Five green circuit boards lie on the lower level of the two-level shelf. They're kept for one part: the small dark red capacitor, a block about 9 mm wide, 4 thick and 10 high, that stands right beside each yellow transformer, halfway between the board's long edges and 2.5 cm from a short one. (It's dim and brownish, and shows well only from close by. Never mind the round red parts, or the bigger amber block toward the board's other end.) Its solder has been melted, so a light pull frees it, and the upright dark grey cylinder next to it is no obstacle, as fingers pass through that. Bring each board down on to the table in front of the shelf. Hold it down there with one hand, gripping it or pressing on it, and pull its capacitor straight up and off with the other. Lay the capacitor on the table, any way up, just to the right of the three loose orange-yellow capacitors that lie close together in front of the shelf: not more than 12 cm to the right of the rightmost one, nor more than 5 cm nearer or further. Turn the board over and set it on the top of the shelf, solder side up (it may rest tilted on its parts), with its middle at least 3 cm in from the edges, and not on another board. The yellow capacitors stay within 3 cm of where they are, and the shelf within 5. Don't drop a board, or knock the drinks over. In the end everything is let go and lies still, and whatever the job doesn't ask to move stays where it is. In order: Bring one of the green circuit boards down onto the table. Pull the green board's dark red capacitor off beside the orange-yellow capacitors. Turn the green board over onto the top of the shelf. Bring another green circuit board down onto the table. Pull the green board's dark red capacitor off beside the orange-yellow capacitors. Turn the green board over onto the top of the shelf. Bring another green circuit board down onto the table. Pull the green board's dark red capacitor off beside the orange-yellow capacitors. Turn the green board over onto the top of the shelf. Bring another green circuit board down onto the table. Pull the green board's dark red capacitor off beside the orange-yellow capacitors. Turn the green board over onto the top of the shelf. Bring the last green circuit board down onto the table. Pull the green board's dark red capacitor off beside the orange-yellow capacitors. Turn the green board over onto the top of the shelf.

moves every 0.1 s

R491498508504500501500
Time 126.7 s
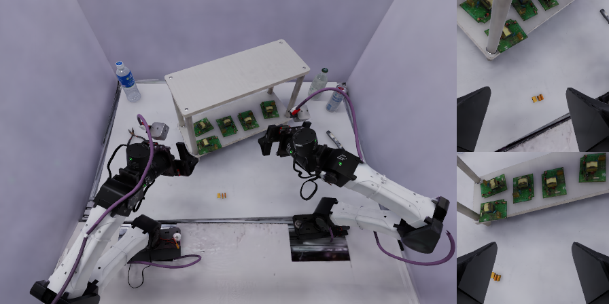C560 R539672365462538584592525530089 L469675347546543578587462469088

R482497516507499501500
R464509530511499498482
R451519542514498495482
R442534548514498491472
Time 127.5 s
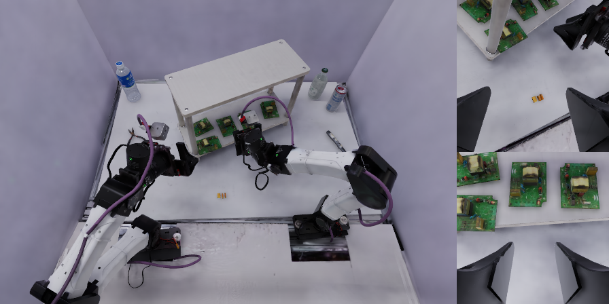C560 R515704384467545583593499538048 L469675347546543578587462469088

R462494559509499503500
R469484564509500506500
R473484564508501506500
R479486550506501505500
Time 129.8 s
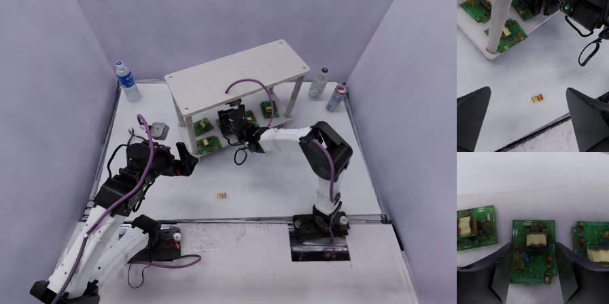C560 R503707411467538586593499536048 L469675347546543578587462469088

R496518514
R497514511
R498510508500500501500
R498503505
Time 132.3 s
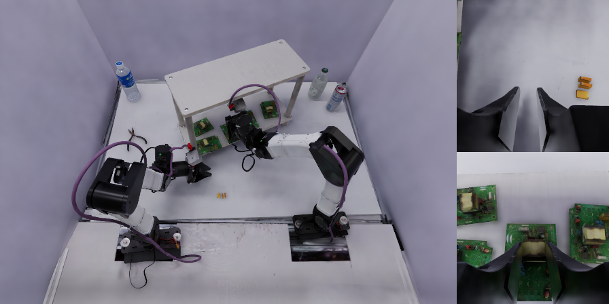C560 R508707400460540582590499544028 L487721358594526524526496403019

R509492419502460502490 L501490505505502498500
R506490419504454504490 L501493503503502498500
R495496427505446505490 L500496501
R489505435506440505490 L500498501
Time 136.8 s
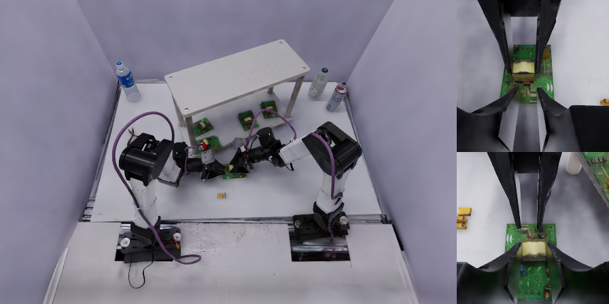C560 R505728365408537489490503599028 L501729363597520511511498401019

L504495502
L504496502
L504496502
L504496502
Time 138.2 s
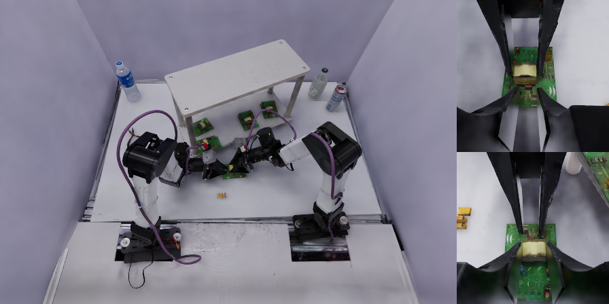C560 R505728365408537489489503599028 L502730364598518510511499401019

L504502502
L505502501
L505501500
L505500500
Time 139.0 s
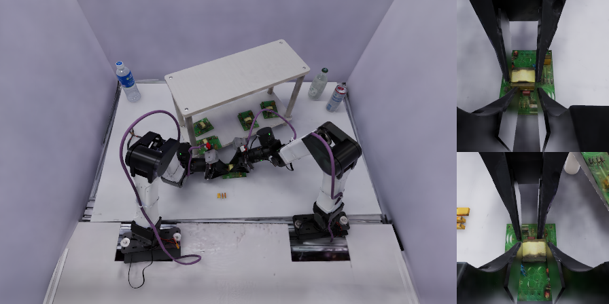C560 R505728366408538490490502599028 L504731364598518510511499401019

L500500501500500500487
L500500501500500500487
L500500500500501500491
hold
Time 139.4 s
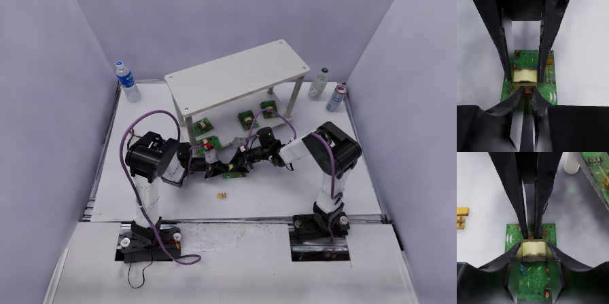C560 R505728366408538490490502599028 L504731364598519511512499401007

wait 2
R500500499
R500500499
R502503498499500499490 L500500498
R503506498498501498490 L500501497499501500500
R507513495496502495490 L499497496498501501500
R510520494493503492490 L499494495497501501500
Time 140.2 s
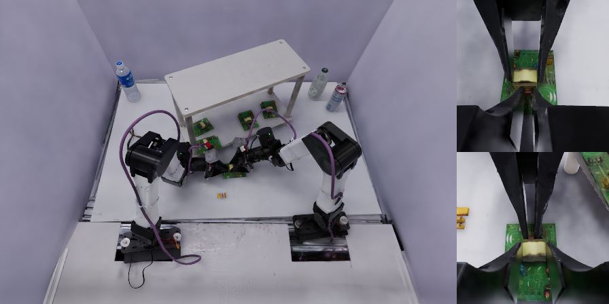C560 R505728366408538490490502599028 L504731365598519511511498401007

R514527492491505489490 L498486495497501501500
R517534490489506486490 L498479494497501501500
R521540487486507484490 L498472494
R525548487485509480490 L499464496
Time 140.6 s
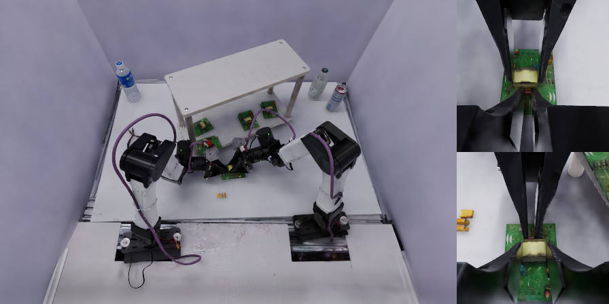C560 R504728365408537488488504599028 L503730363597523510512492401007

R530555487484511477490 L500457498504502497500
R535561486483512474490 L501453499506503496500
R536564485482512473490 L500467500504501498500
R538568484481513472490 L499481499502500499500
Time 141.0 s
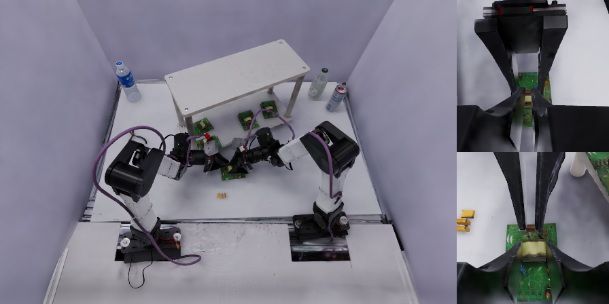C560 R504729364408536487488505599028 L504717364598519509510498400007

R531557487485510477490 L498491499
R525544491490508482490 L498495499
R515522497497505490490 L498495499
R506504501503502498490 L498494500
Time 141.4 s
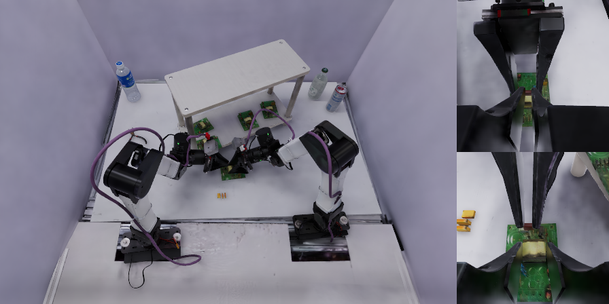C560 R504729364408536486487506599028 L504716364598519509509497400007

R505501503504502499490 L498494500
R503498504505502499490 L498494500
R504498504504502499490 L499495500
R504499504504503499490 L498498500
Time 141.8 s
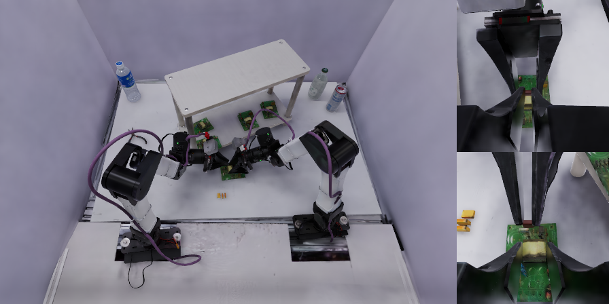C560 R504729365408536486487506599028 L504714364598518509509499400007

R504499504504503499490 L498501500
R504499504504503499490 L498503499
R504499504504502499490 L498503499
R504499503504502499490 L499503499
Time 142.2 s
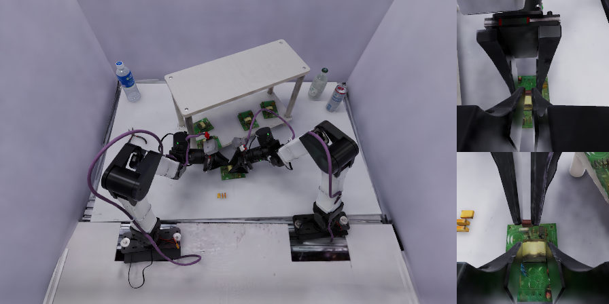C560 R504729365408536487488505599028 L504714364598518509509499400007

R504499503504502499490 L499503499
R504499502503502499490 L498502499
R503499501 L499502499
L499502500
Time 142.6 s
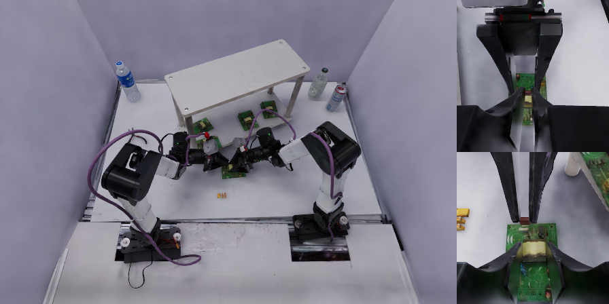C560 R505728366408537490490501599028 L504714364598518509510499400007

L499502500
hold
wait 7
L496511494498498506500
L492520487495497511500
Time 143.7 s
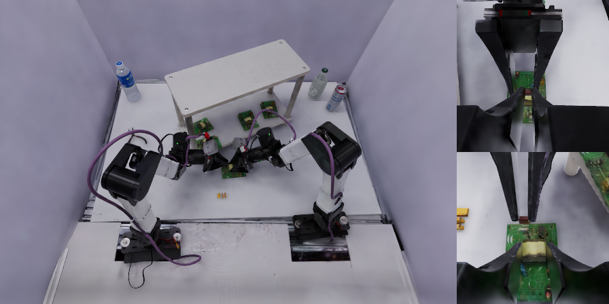C560 R505728366408537490490501599028 L503716363597520510511498401007

L491532466494497523500
L494539447493499532500
L508535437496503537500
L517532436498505538500
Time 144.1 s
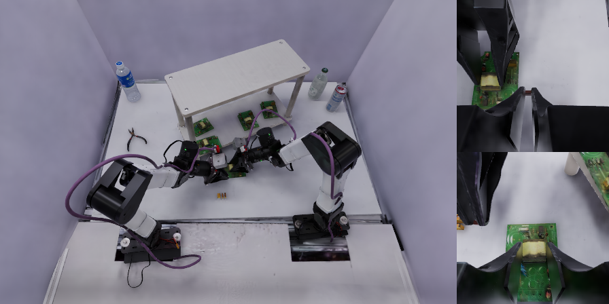C560 R505728366408537490490501599028 L505721348590543507509498400007

L518528457499504528500
L518521478502503517500
L512514501503500507500
L511512508503500502500
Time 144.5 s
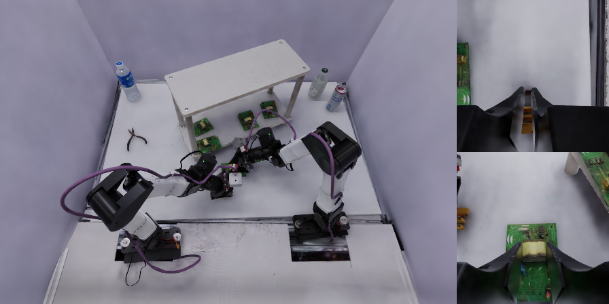C560 R505728366408537490490501599028 L508730337580561501503497400007

L510509507
R500501499 L510505506503501498500
R501501497498499499490 L509501504503501498512
R503502496497500498490 L507500502502501499512
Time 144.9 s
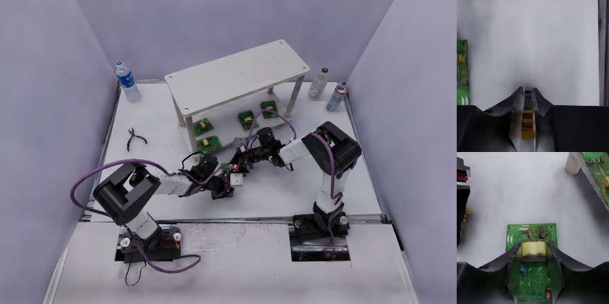C560 R505728366408537490490502599028 L509732338579561502504498400013

R504491493495500497490 L504501500500501500510
R505481492494500496490 L503503498
R504462493495500496490 L501496495498501502500
R501447497497500498490 L499489493496501503500
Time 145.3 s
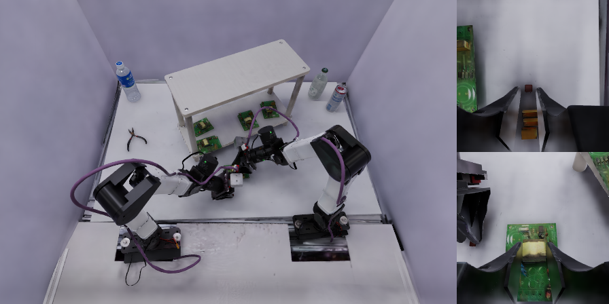C560 R508723363409541488490508599028 L508733338579562501504497400018

R498436502 L498469493496499499500
R496432504 L499446497499498494500
R496433505501499500490 L495423503502493484506
R496434506502499501490 L488412505502489477506
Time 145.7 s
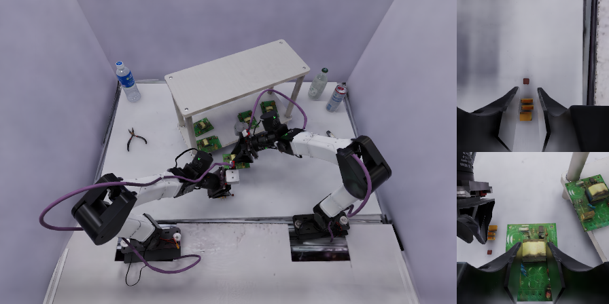C560 R506702364409539489490505599028 L506718338583556507508500400021

R495437506512499504490 L478411503500487473510
R494439507522498508490 L472417496498487472506
R494448502536496511490 L468425492496488473510
R491453500547495514490 L468426492496488473506
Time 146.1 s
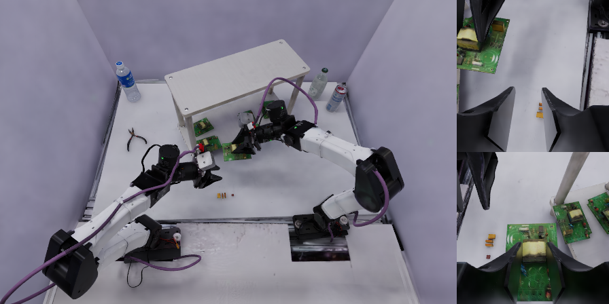C560 R507686364406535493488488599028 L496689342592527528527506404032

R491460495552495515490 L471428497498488474510
R492468490554495515490 L474430502499488476506
R492468491555495515490 L490442507500491482505
R492465493556496516490 L504449512501494487500
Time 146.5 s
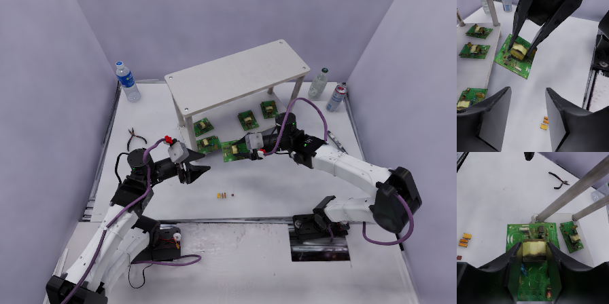C560 R507680357403525498484446583028 L487672343591507542542501409040

R492461492556496518490 L515458509502499492500
R493460490556496518490 L518465507502501495500
R494459489556496519490 L513476506502500496500
R495458487556496519490 L507480505502500497500
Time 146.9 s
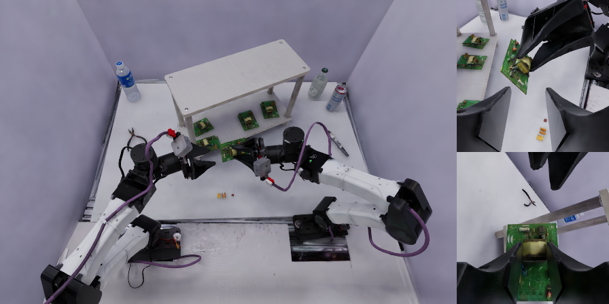C560 R507674350401513497487414549028 L492667343592505540540499408040

R496461487553497519490 L503481504503499496500
R496464486550497518490 L502481504503499496500
R496471490537499515490 L502481504503499496500
R497478494526500511490 L502482504503499497500
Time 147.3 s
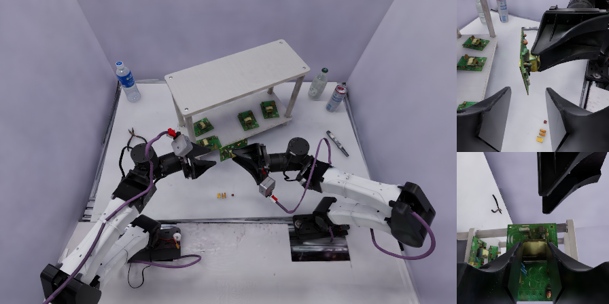C560 R506670345400504493495401514028 L492666344592504540540499408040

R497481499517502509490 L502483503502499497500
R497483502512502507490 L502488502
R497484503509502506490 L502494500
R497486503507503505490
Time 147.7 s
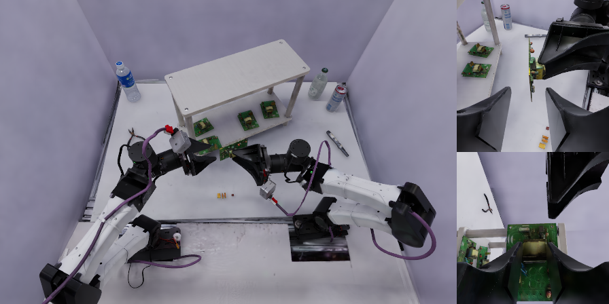C560 R507669344400502493497400507028 L492662345591500541541500409040

R497486503506503505490
R497487503506503505490
R497488504505502505490
R498490504504502504490
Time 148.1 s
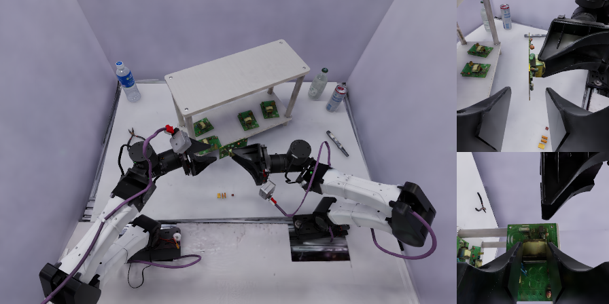C560 R506667344400499494501400503028 L492662345591500541541500409040

R498494504502502502490
R499498503
R499499501
hold
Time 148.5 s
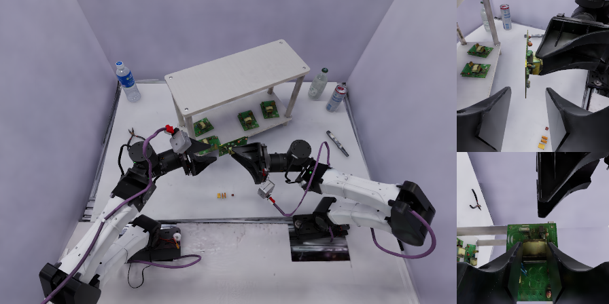C560 R506666345400498495502400502028 L492662345591500541541500409040

hold
hold
L502499504501499500500
L505497508502497500500
L514497513502497499500
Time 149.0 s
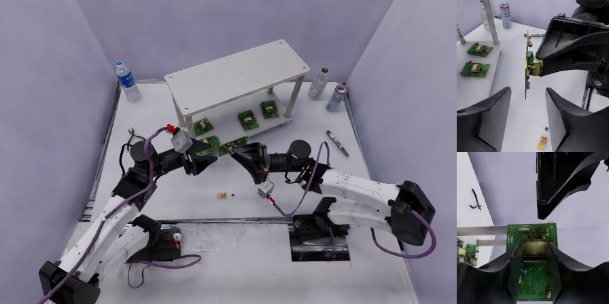C560 R506666345400498495502400502028 L493662345591501541541499409040

L521496516503497499500
L523496515503498499500
L520495513503499499500
L512493508503499498500
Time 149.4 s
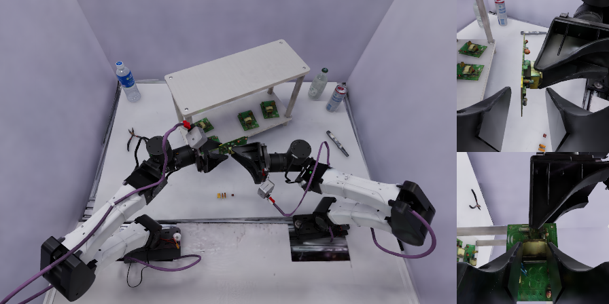C560 R506666345400498495502400501028 L501665348592505540540497408040

L505492505503499498500
L501490502504499498460
L500490501504500498460
L500491501504500498473
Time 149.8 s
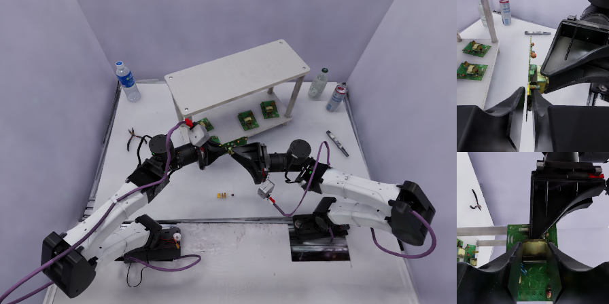C560 R506666345400498495502400501028 L502665350591505542542498409007

L500492499503501498494
R500500500500500500519 L501492498503501498494
R500500500500500500519 L501492498503501498494
R500502500499500500517 L501493497503502498494
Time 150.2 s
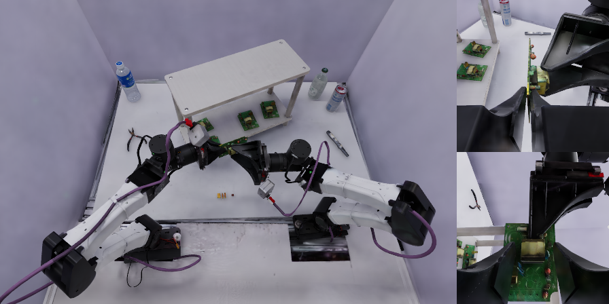C560 R506665345400498495502400501045 L502665350591504542542498409004

R500505500 L501494498503502498500
R506508496498500498500 L497497503502500501500
R511510492497500497500 L494502508500498503500
R522508488495503499500 L484505517503489514497
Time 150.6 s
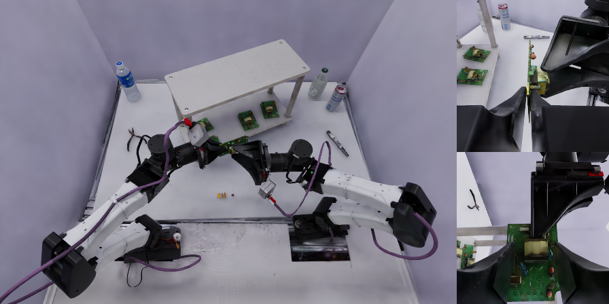C560 R507663344400497495503400500046 L502662350591503541541500409004

R530508486493505500500 L475509525505480525497
R532514501482513506500 L466504523512470539497
R528518518472520512500 L458500520518462550497
R521532539459527516500 L459494511521460555497
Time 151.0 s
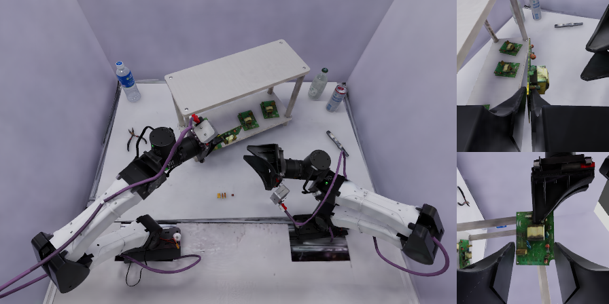C560 R516661342401487506514401508046 L499654353579515559555526420004

R518536552452532521500 L455489510523457557497
R517539557449535523500 L455487510524456558497
R518542558448537524500 L456482508525455558497
R519544555448537523500 L460479506526456558497
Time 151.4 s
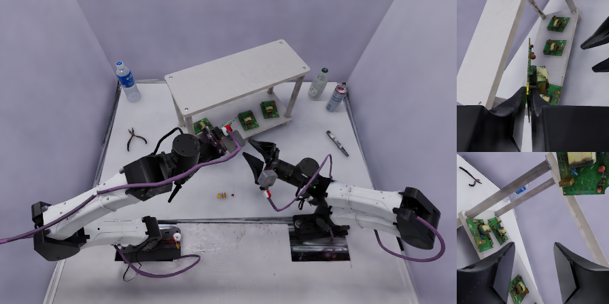C560 R517674356410486542534417544046 L497645351551525582554565447004

R520546551449538523500 L463472503528458557497
R521547548450538522500 L468471505527461553497
R519545546452538522500 L470466507526465547497
R517540545453538522500 L469470519523470539497
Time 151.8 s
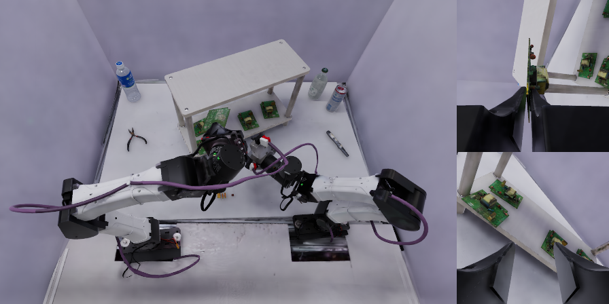C560 R520689370431502573562449560046 L496638352516517597529593479004

R517543542452538521500 L471475529521475533497
R517543542453537519500 L467487542517480528497
R517543542454536517500 L466500550513483526497
R513536545464529514500 L466508554507489519497
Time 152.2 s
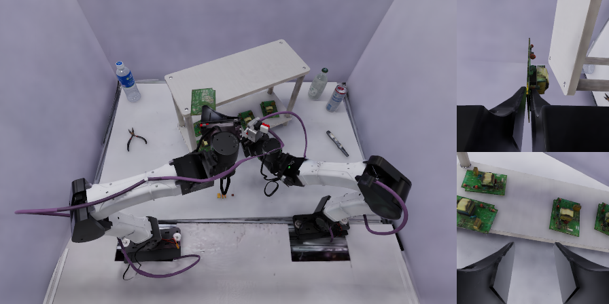C560 R520695384455524586586486549046 L487634365493502600509600499004

R510530547472522511500 L470514556503495514497
R509526550484513507500 L476521550500498510497
R506520551492505504500 L481529544498500510497
R505518550496501502500 L490532530496500510497
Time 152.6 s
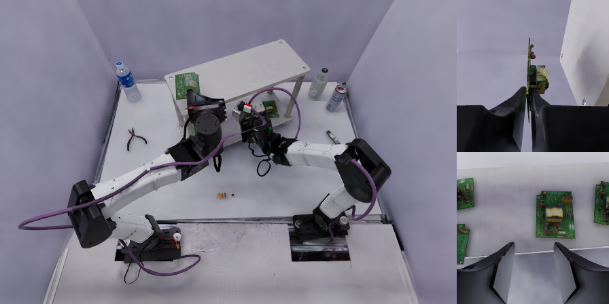C560 R523703400468538587593498536046 L476636380486498599505600503004

R503514549499500502500 L494530519495500509497
R502506540501500502500 L498524510495500508497
R503504531501501502500 L499520506495500507497
R503500518 L498519505495499507497
